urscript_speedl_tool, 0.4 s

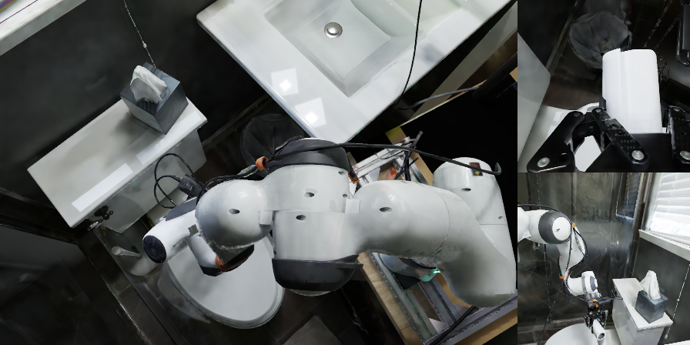R -113 1142 248, 34 80 49, 85 -4 -53, 57. Camera 1040, 0 96 28, 100 0 0

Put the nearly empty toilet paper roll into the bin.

speedl(in_tool([0.075, -0.011, 0.074, 0.00, 0.20, -0.06]), a=5)
rq_move(203)
